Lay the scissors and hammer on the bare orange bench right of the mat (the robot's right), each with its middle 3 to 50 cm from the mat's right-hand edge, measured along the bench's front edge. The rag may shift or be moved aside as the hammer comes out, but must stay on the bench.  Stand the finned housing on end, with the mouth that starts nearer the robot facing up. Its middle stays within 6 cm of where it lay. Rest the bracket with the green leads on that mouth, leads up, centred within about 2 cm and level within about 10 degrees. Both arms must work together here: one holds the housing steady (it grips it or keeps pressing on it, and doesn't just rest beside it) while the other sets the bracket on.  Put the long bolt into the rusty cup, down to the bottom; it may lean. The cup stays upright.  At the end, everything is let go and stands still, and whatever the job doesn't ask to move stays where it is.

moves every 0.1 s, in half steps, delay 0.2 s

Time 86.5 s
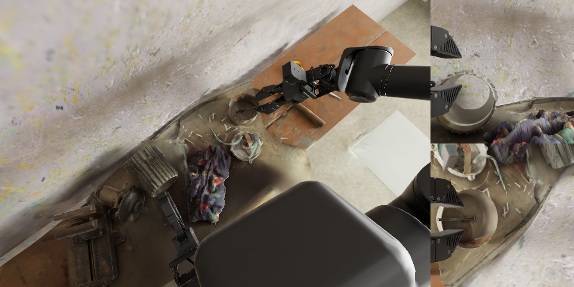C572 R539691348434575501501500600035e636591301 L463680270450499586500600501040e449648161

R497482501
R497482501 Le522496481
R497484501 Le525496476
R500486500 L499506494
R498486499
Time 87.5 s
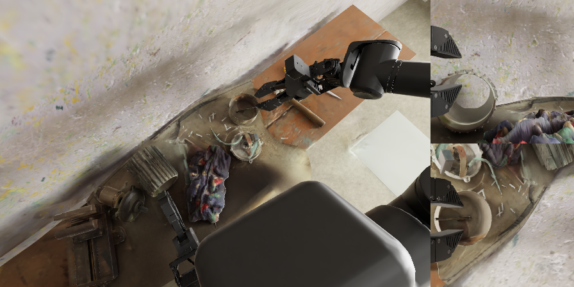C572 R539685349434575501501500600035e638589299 L463680269449499586500600501040e454647156

R498492499
R498492499
R497490501 Le520496484
R499490502 Le520496484
R500490500 L498504496
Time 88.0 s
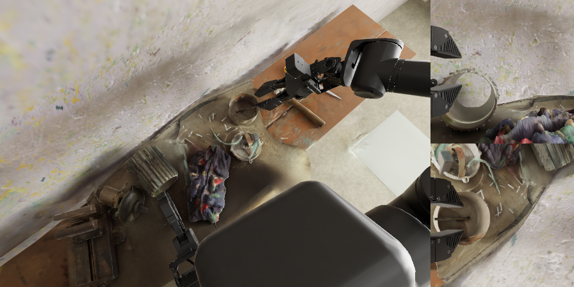C572 R539684349434575501501500600035e638588298 L463680269449499586500600501040e455646154

R498490499
R498490499
R497490501
R500490500
R498492499 Le513498491
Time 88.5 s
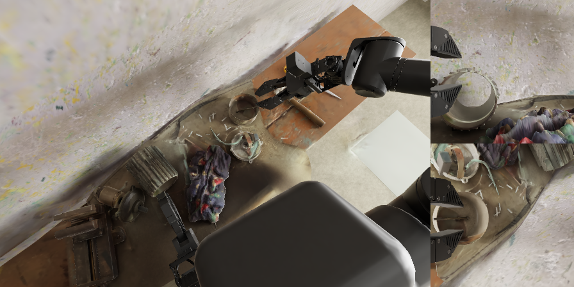C572 R539682349434575501501500600035e639588298 L463680269449500586500600501040e457646152

R498494499 Le511498493
R497496501
hold
hold
hold
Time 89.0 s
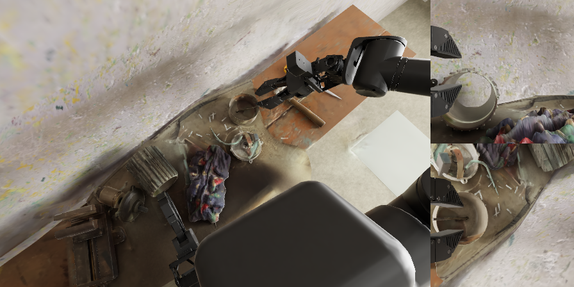C572 R539681349434575501501500600035e639588298 L463680269449499586500600501040e458645151

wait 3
L497500508506496494500
L496500514510492488500
L490498520512488484500
L485498524514486485500
L487496520512488489500
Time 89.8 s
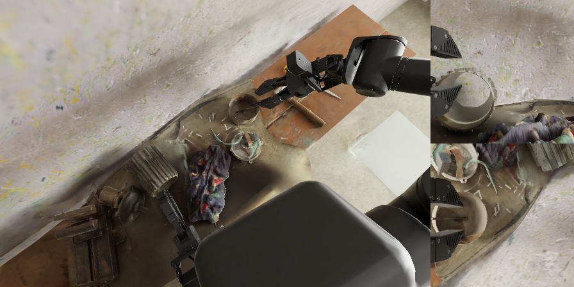C572 R539681349433575501501500600035e639588298 L463681271446499584506600505040e461647152

L486496519506492494500
L482498522501494498500
L484498518
L484498518500496500500
L483498520501494498500
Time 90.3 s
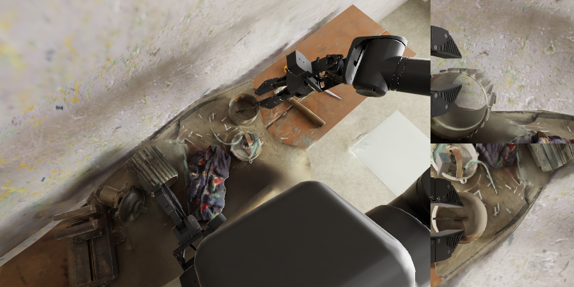C572 R539681349433575501501500600035e639588298 L460681276439498580512599512040e466650155

L485496516
L485500516500496500500
L481502519498494499500
L485498516
L493496507502498501460
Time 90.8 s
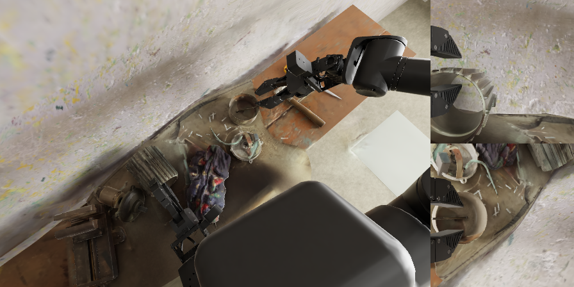C572 R539681349433575501501500600035e639588298 L456681280436499577513598512040e467652159

L497498501501500503460
L499498502500500500470
L499498502500500500490
L499498502500500500491
L500498500500500500491
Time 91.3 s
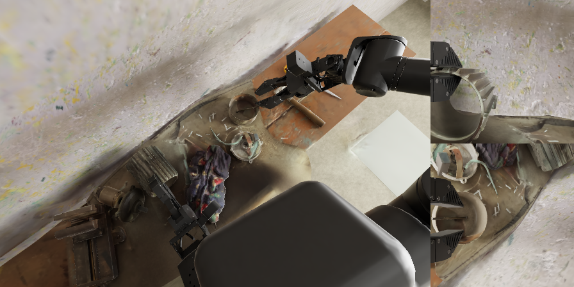C572 R539681349433575501501500600035e639588298 L455681282435499576513598512010e467653161

R503502492 L499494502498502499491
R504502486503498499500 L498488503495506497491
R507508478506494499500 L497480505493508493491
R508510472508492498500 L497474505491510492491
R509512468508494498500 L495470508489512491491
R509510468507494500500 L494464510489514488491
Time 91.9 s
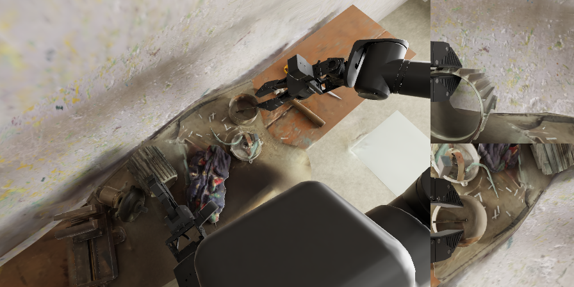C572 R539681346433575502498496600035e640587296 L454679282439506579517598506010e462652160

R510510466506492499500 L490462515485518486491
R510510469507494497500 L490460520481522486491e430470498
R508510469508494498500 L487460520478524486491e429468505
R509510468507492500500 L486462522478522486491
R511512467506492499500 L485464524479522489491
